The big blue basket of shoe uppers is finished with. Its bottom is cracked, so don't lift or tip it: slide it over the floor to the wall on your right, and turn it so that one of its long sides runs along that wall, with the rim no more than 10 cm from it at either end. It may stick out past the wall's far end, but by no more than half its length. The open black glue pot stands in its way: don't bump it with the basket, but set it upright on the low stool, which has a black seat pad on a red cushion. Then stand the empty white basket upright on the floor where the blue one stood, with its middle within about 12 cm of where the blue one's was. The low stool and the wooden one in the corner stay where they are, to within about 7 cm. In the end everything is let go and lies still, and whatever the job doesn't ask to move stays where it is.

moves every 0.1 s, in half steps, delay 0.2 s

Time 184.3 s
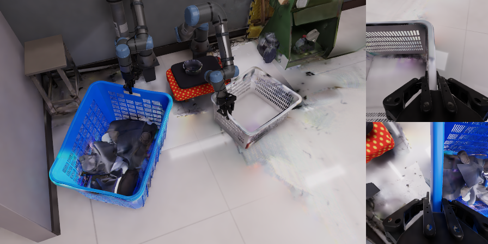C554 R410824545502599484473486405025 L571854512534585460420503440023

R531500499 L501494497
R538500500 L501494497
R541500496 L501494497
R534498496 L501494497
R526498493 L501496497
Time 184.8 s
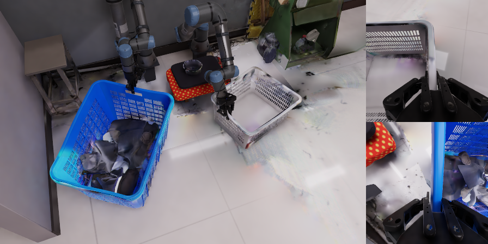C554 R414824546502599485473487405025 L571854512534585460420503440023

R502496499
R502496499
R502496499
R502496499
R502496499499500498523
R502496499499500498523
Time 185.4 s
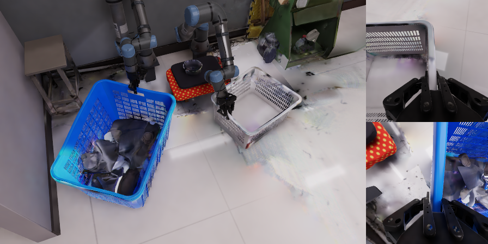C554 R418824546502599485473486405025 L571853512534585460420503440023

R501496497500500500523
R499498498500500500514
hold
hold
hold
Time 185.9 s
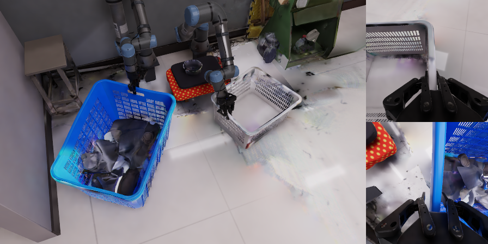C554 R418823546503599485473486405047 L571853512534585460420503440023

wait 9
R510502497498502501500 L498498501503498501490
R520504494 L497494499
R530504489496504502500 L492496493
R530504489496504502500 L486498487
R532504488494504501500 L480502483
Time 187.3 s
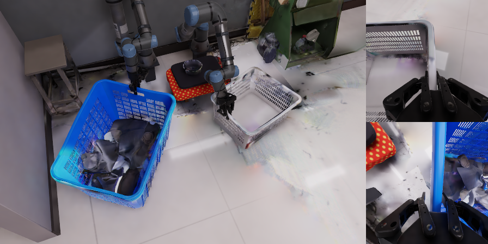C554 R419824545502599484472485405047 L570853512534585461421504439023

R525504491 L484508490
R513502495498502501460 L483508489
R504500500500500500460 L479508486
R502498499500500500460 L475508482
R504496498499500498471 L475508482
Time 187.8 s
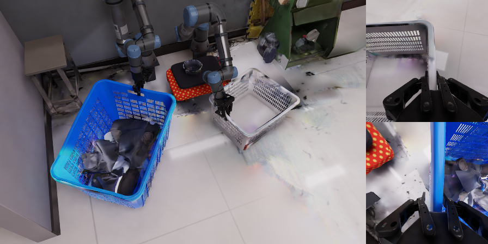C554 R424825543501598482470483406038 L566852508534585460421503439023

R504498500500500500475 L475508482
R504498500500500500475 L475508482
R504498498500500500475 L475508482
R504498500 L477508483
R504494498 L476508483
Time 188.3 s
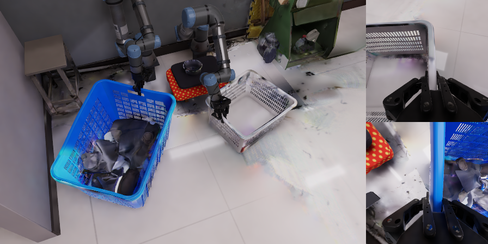C554 R424825543500598481470482406026 L561852503534585460421503439023

R503492496 L476508483
R500488496 L474508484
R500486491 L476508483
R499484489 L473508483
R501482488 L475508482
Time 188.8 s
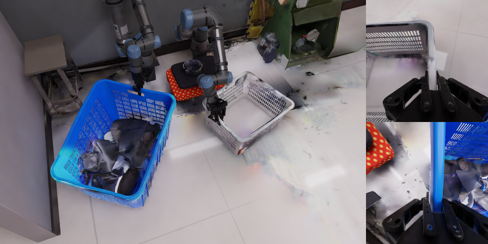C554 R424825544500598483470483406026 L555852499534585460421503439023

R499482489 L476508483
R495486491 L476508485
R493490495497498499490 L476508483
R489490497 L473508483
R487490498 L475508482
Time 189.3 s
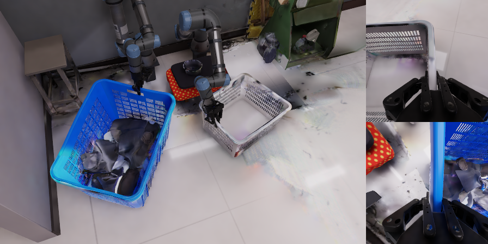C554 R424823543501599483470484406026 L549852495534585460421503439023

R487492498497498499490 L473508483
R487492498 L476508483
R487492498 L474508484
R489492497496498500490 L476508485
R487492498 L476510483500502500490
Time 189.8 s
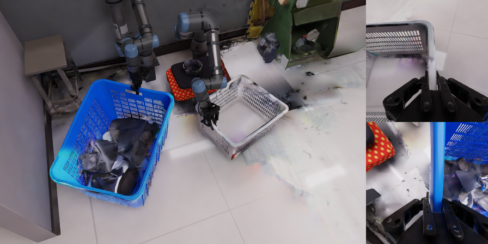C554 R421823543501599483472484405026 L543852490534585460421503439023

R487492498 L476510483
R487490498497498499490 L474508484
R487492498 L471506484
R486492499 L474508484
R486490496497498499490 L473510483
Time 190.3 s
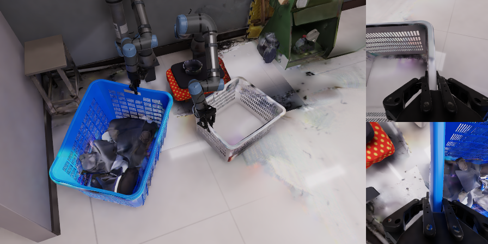C554 R418823544502598482474484405026 L537852486534585459420503440023

R485490497 L474510484
R487492498 L476508485
R489492497496498500490 L476508485
R487492498 L476508485
R486490496 L472510485
